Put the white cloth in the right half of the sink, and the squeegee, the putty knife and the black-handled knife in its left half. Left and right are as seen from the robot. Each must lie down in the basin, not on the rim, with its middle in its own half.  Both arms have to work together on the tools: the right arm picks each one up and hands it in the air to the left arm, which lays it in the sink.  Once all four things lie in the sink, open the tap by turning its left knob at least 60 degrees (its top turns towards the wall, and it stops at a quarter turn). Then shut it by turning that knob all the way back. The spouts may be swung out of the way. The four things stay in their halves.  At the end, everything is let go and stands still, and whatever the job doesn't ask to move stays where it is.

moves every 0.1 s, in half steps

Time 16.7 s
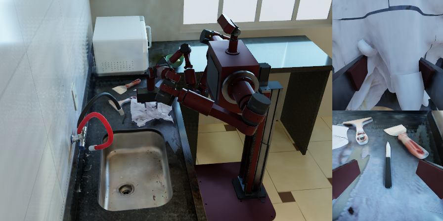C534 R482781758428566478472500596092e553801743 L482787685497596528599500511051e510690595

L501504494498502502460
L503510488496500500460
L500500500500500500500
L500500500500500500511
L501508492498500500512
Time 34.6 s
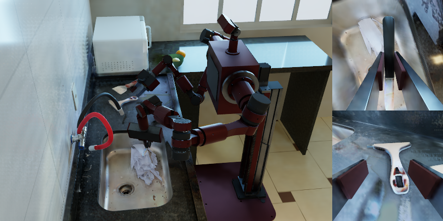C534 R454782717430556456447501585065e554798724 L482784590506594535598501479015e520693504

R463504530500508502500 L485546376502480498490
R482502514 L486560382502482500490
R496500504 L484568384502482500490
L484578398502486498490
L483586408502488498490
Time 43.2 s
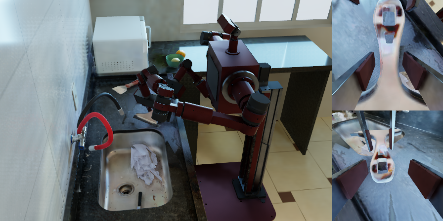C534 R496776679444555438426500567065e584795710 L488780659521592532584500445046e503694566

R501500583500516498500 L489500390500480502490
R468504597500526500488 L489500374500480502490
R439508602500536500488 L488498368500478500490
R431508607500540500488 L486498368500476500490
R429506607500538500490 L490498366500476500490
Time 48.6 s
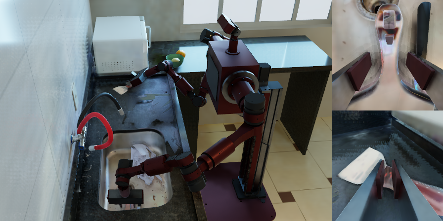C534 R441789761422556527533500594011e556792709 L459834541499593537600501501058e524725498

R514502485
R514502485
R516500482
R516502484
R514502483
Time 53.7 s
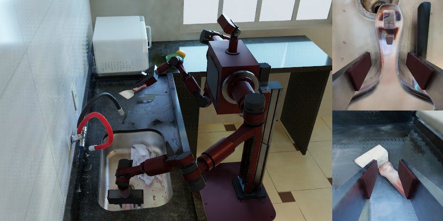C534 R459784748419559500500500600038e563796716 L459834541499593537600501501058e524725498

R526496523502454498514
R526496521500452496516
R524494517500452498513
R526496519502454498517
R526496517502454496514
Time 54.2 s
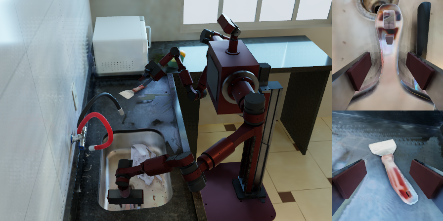C534 R465783752427561468460499592070e552801742 L459834541499593537600501501058e524725498

R522494518500456498516
R522494516500458498513
R517496514502470498506
R507498509500482500500
R504500504500492500500
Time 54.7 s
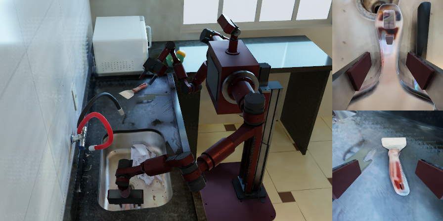C534 R470783755442562447432500574089e544799759 L459834541499593537600501501058e524725498

hold
hold
hold
R491506505500512502500
R481512512500526502500
R487532509498520500500
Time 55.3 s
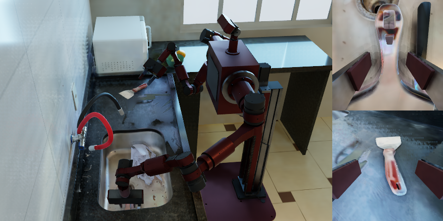C534 R468784757438562452439499579089e546800757 L459834541499593537600501501058e524725498

R494548503498510500500
R498544502
R500534500
R500524500
R500514500
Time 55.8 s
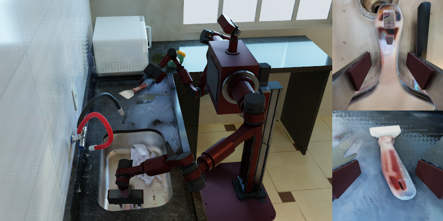C534 R467793757435561455443500582089e555803752 L459834541499593537600501501058e524725498

R500506500502500500460
R500502500502500500460
R500500500500500500460
R500500500500500500460
R500500500500500500466
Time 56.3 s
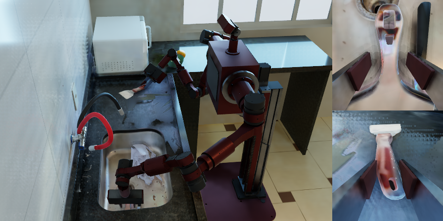C534 R467794758435562455443500582033e555803752 L459834541499593537600501501058e524725498

R500500500500500500468
R500500500500500500468
R500500500500500500468
R500486500 L502478502
R500474500 L502454502
R503458492 L528430523500502500500
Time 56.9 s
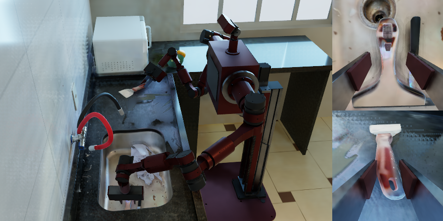C534 R467791758435562455443500582033e553802752 L460827544500593538600500500058e525721496

R503444486 L554418544498506500500
R510452465500498502490 L562414557500510500500
R518466444500494500490 L561412567500510502500
R524482422500492500490 L549412573500510502500
R528492408500492500490 L542414581500512500500
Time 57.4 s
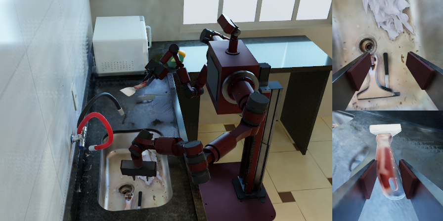C534 R472781743437562452439500580033e548800747 L475804561503593538600500493058e529703491

R530494403500492500490 L531414588500512500500
R530494401500492500490 L524414595500514502500
R530494401498492500490 L516420600500514502500
R530494401500492500490 L511426606500516500500
R530496403500492500490 L511436610500518500500
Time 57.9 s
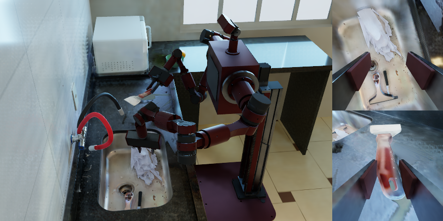C534 R480780717441562448434500575033e557800730 L481783587507593537598500480058e521690503

R530494403498492500490 L510442614500520500500
R530494403500492500490 L506452619500520500500
R530494403500492500490 L504462621500522500500
R532494403498492500490 L503472625500524500500
R532494403500492500490 L503478629500524500500
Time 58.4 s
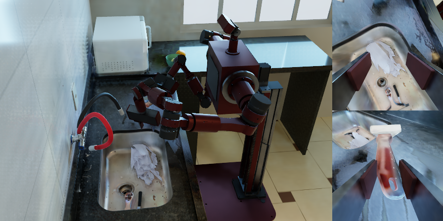C534 R488778690445561444428500570033e569798716 L481772620514593535592501461058e510684529

R527494410500492500490 L500482633498526500505
R527496416500492500490 L500486633498526500505
R520498440 L501488629500526500500
R512498463 L498488620500524500500
R506498483 L501494587500516500500
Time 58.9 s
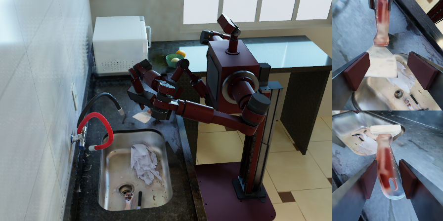C534 R493777674447561442426500567033e577795708 L481768652521593530581500441063e504687562

L504496557500510500500
L501498524
L501500506
L502500500
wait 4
L505514507
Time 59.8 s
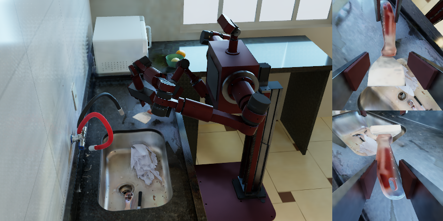C534 R493777674447561441426500567033e577795708 L481767657522593529579500439063e504688569

L511528513
L516544518
L520554520500502500500
L517542514
L509528509
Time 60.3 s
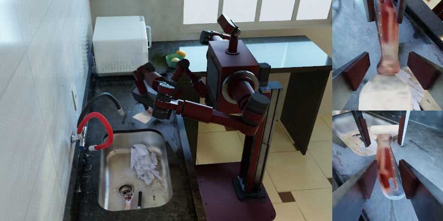C534 R493777674447561441426500567033e577795708 L485777662523593530578501437063e503693572

L504514504500500500460
L502504500500500500460
L500500500500500500462
L500500500500500500466
L500500500500500500466
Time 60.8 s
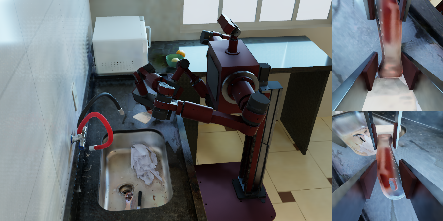C534 R494777674447561441425500567033e577795708 L485779662522593530578501437035e503694573

L500500500500500500466
R500500502500498500520
R500500500500498500520
R500500500500500500512
hold
R512498515 L498500480500496500490
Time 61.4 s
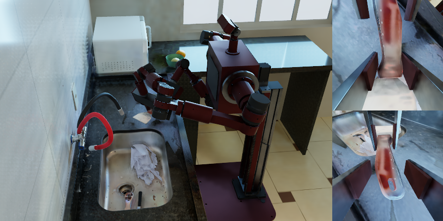C534 R493777674447561441425500567053e577795708 L485779662522593530578501437035e503694573

R523496531 L498500462500492500490
R529494551 L498502419500484500490
R533492568 L490500384500476500490
R522490577 L491500370500474500490
R510488579 L492500362500472500490
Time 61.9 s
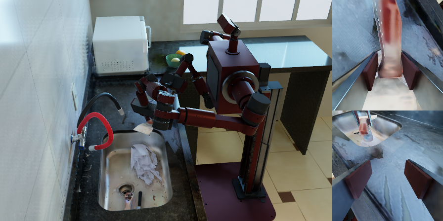C534 R501775690448561441425501567053e573797714 L485780636518593533588500453035e505689545

R502490561 L492498360502472500490
R502494540 L488498362502472500490
R502498520 L492506362500474500490
R500498504 L492512362500474500490
L496520367500476500490
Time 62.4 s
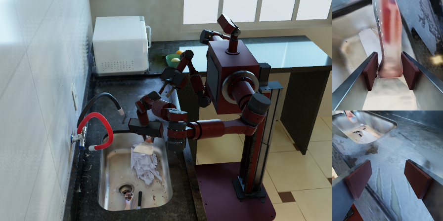C534 R501774698447561441426500567053e566798718 L483782599509593536597500476035e517688511

Re499504512 L496528369500476500490
Re499506514 L497536373500478500490
L497544375500480500490
L501554377502484500490
L503562378502484500490
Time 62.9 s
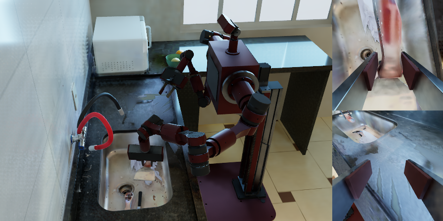C534 R501774698447562441426500567053e565798719 L483794566502593538600501493035e533696488

L503570390500486500490
L505576398500488500490
L508588418500490500490
L510596439500492500490
L512598463
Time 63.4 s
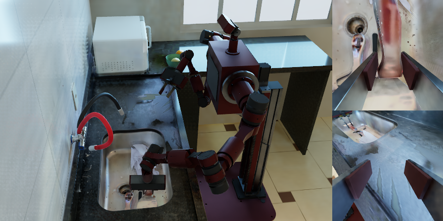C534 R501774698448561441425500567053e565799720 L484816543498593538600501503035e542708479

Re499504512 L512600479
Re499506514 L509578491500500498505
L504554496
L502532500
L502520502
